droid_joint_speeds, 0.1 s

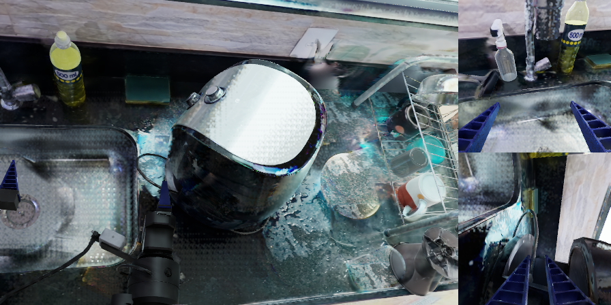R joints -17 -28 68 -125 59 88 -102, 379 -113 91, 96 -8 -26, 26 -1 97, 24. L joints 12 11 -1 -133 16 39 94, 438 214 103, 95 -15 -28, -16 -99 1, 103. Camera 146 -19 866, 36 -28 -89, -11 -96 26

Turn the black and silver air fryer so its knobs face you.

[0.12, 0.03, 0.02, -0.05, 0.11, -0.02, -0.06, 0.76, 0.00, 0.00, 0.00, 0.00, 0.00, 0.00, 0.00, 0.00]
